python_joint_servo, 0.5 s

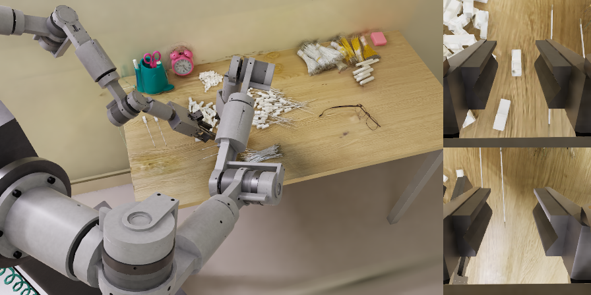R joints 156 -94 -106 -41 26 93 54, 531 -63 129, 6 15 -99, -34 -93 -16, 33. L joints 30 89 15 -64 -20 56 -101, 557 38 41, 61 -16 -77, -28 -96 -2, 29. Camera -33 -652 1188, 40 43 -81, 73 -68 0
right.servo_j([2.717, -1.633, -1.854, -0.714, 0.460, 1.625, 0.944])
right.gripper.move(0.033)
left.servo_j([0.520, 1.553, 0.257, -1.124, -0.344, 0.980, -1.767])
left.gripper.move(0.029)

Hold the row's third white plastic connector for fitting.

right.servo_j([2.706, -1.635, -1.857, -0.725, 0.460, 1.625, 0.942])
right.gripper.move(0.034)
left.servo_j([0.512, 1.554, 0.286, -1.123, -0.333, 0.966, -1.819])
